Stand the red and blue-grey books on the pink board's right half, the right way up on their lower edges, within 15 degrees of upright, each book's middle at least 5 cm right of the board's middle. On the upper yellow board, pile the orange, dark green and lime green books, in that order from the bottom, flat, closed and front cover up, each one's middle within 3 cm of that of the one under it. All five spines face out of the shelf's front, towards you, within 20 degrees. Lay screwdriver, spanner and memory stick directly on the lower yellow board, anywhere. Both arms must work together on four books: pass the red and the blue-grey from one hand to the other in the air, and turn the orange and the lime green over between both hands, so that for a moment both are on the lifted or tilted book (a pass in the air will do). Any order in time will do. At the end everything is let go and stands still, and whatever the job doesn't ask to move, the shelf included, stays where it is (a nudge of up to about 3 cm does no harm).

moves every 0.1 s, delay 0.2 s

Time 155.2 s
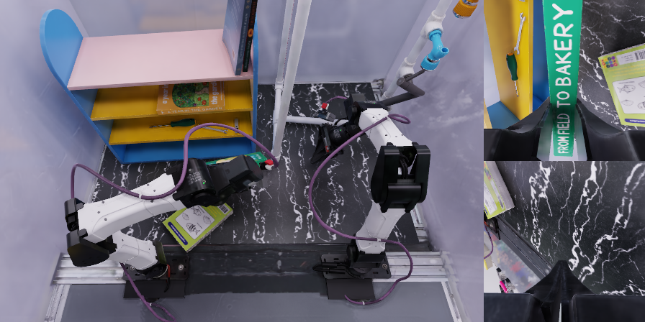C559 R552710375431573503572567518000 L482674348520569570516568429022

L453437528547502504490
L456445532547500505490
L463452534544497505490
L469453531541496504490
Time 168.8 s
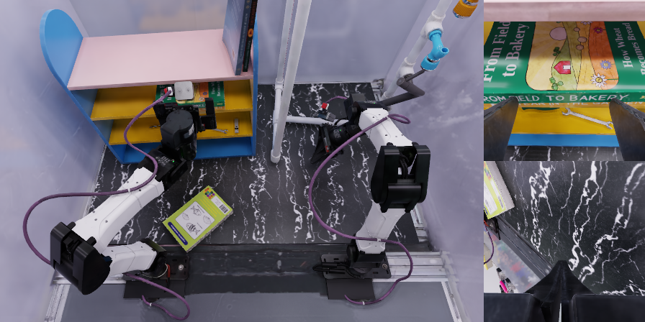C559 R552710375431572503572567518000 L459660393493508599600501506097

L500497503
L500497501
L500498500
hold
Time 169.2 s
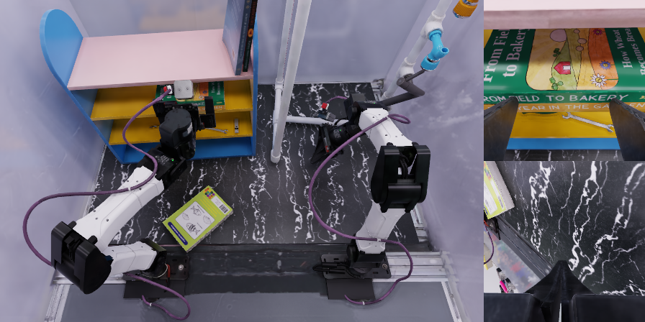C559 R552710375431572503572567518000 L459659394495507600600501505097

hold
hold
hold
hold
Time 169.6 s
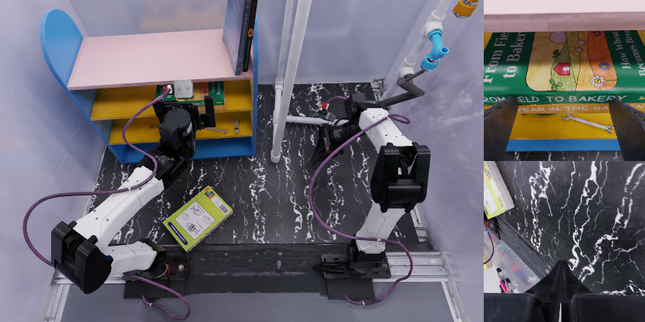C559 R552710375431572503572567518000 L459659394495507600600501505097

R488503494507500501500 L500501480499500499500
R476506488513500503500 L500503461
R466507484520500504500 L490521445489502491500
R460502490527499506500 L481543436479504484500
R459499500531501507500 L469567439467504478500
R459500505532503508500 L469589442458506475500
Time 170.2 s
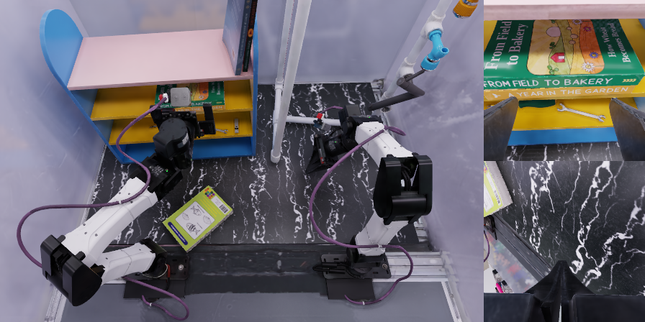C559 R544714366430571508570567524000 L458656382500506600600493501097

R458500506531504508500 L472603442451509474500
R458498508532505507500 L478606438448512472500
R445498509536498508500 L485604433447514471460
R431498509539492508500 L491599428447515469460
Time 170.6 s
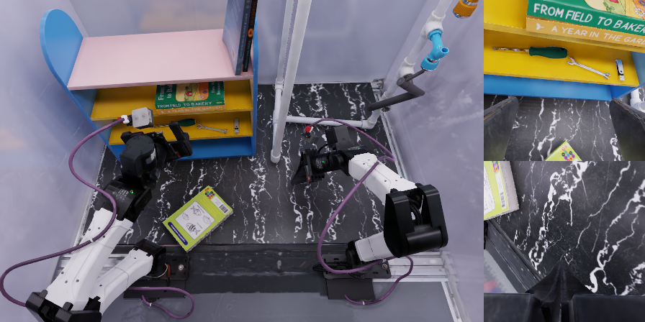C559 R532717358425563521566564541000 L442673369505533594595470505097

R417499516536482507500 L497592425448514468460
R412500524532476506500 L499586423450513467460
R411502536524474507500 L500581422450512467460
R408495543522472510500 L500577421451511467461
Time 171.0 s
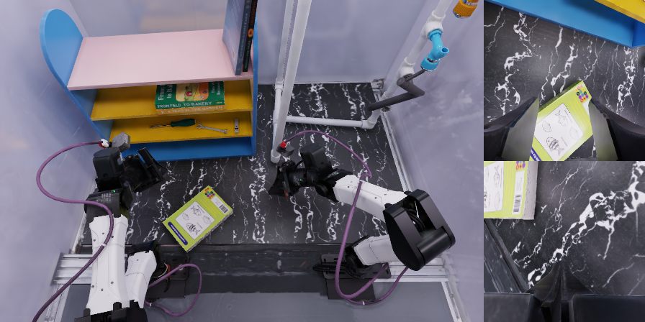C559 R513721353419556520554555564000 L432695355516564575586454521046

R407492543517471515500 L503568422455512466480
R409495536512469518500 L504561424461512466492
R433507521509475515500 L511548441474511473500
R459517512507483512500 L515538458486510482500
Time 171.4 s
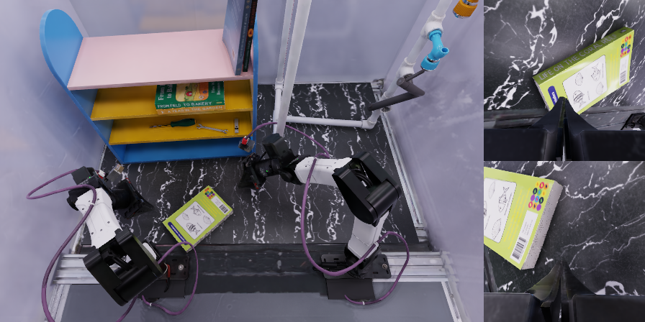C559 R484726365413549500528550582000 L423722335542584534569446547000

R482511504506491508500 L517519473494510491500
R487499506507495507500 L513507482497507495500
R488491509509497507500 L512500485495504495500
R488490510509498507500 L514498484494503494500
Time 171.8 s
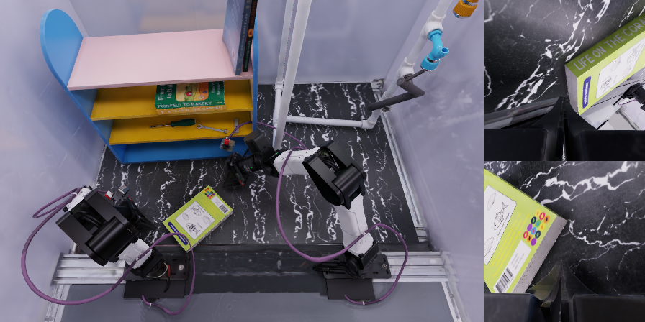C559 R476733365411545489516553583000 L424732328553581525566442548000

R489491510509498506500 L516497483493502493500
R489491509508498506500 L517496483492502493500
R490493508507498505500 L516496484492501492500
R492495507505499503500 L514495487493501493500
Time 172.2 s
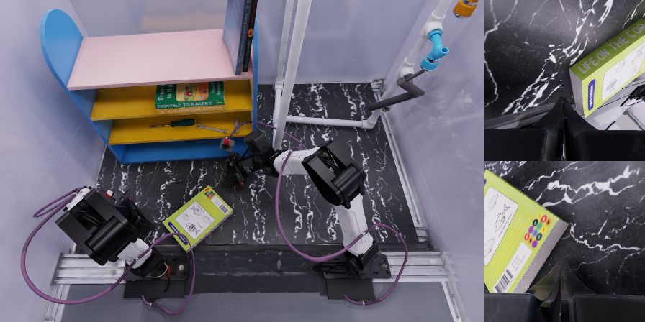C559 R475731366410542489513551585000 L423733328553581525568442545000

R496499503503500502500 L511495490495500494500
L508495493496500496500
R501502500 L505497496498500498500
R502504499 L502498499
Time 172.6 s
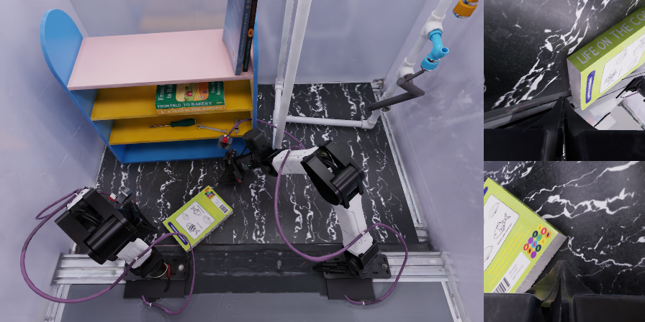C559 R473729368408539490510546588000 L427732325557579520565441548000

R503505498
R503505498
R503504498
R503504498 L499500502
